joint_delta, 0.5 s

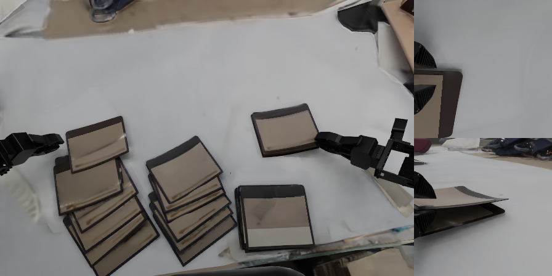R joints -50 -92 81 -95 -146 32 22, 432 -381 57, 64 63 -44, -25 -37 -90, 15. L joints -36 58 -14 -69 116 70 30, 534 416 47, 50 -36 -79, 26 -80 54, 21. Camera 149 4 720, 45 -6 -89, -14 -99 0

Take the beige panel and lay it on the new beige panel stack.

R514508514519519493532501 L500500500500500500500501
